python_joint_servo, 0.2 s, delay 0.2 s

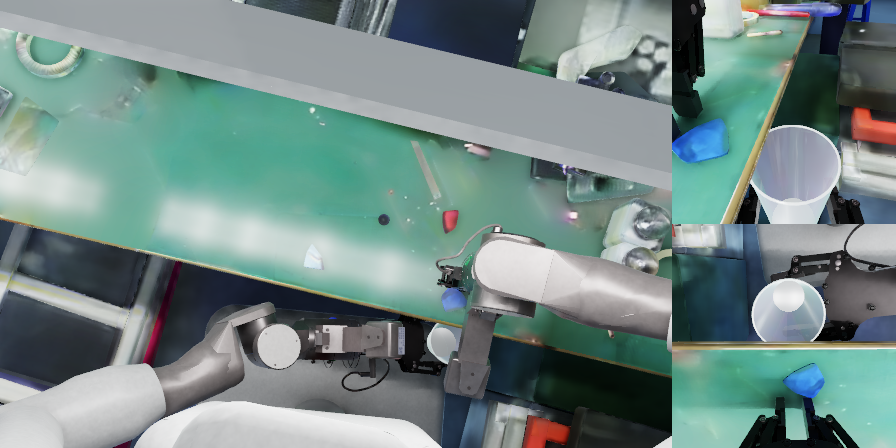R joints 90 54 -129 -123 -29 -6 59, 256 -188 11, 4 0 -100, 13 99 1, 16. L joints -3 18 67 -77 -3 -11 -19, 177 -179 -70, 8 -95 -31, -100 -9 1, 56. Camera 151 -20 1113, 15 2 -99, 10 -99 0
right.servo_j([1.566, 0.937, -2.244, -2.155, -0.509, -0.101, 1.026])
right.gripper.move(0.016)
left.servo_j([-0.052, 0.319, 1.176, -1.353, -0.055, -0.195, -0.339])
left.gripper.move(0.056)

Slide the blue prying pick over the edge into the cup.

right.servo_j([1.537, 0.961, -2.249, -2.221, -0.544, -0.050, 1.053])
left.gripper.move(0.043)
